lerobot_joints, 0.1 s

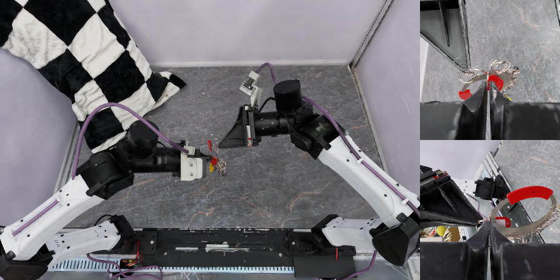R joints 36 72 72 -27 -44 38, 188 -2 325, 10 94 -32, 50 -32 -80, 1. L joints -51 53 63 -32 26 42, 148 36 319, 18 -92 -34, -87 1 -49, 1. Camera -164 9 963, 49 3 -87, 1 -100 -3
{"right_j1.pos": 35.7, "right_j2.pos": 72.3, "right_j3.pos": 71.6, "right_j4.pos": -26.9, "right_j5.pos": -44.5, "right_j6.pos": 37.8, "right_grip.pos": 2, "left_j1.pos": -51.1, "left_j2.pos": 53.3, "left_j3.pos": 62.6, "left_j4.pos": -31.8, "left_j5.pos": 25.8, "left_j6.pos": 41.5, "left_grip.pos": 2}

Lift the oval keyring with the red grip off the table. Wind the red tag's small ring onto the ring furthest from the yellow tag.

{"right_j1.pos": 36.0, "right_j2.pos": 72.5, "right_j3.pos": 71.6, "right_j4.pos": -28.2, "right_j5.pos": -45.5, "right_j6.pos": 38.0, "right_grip.pos": 0, "left_j1.pos": -51.1, "left_j2.pos": 50.4, "left_j3.pos": 60.0, "left_j4.pos": -31.3, "left_j5.pos": 25.5, "left_j6.pos": 40.7, "left_grip.pos": 0}
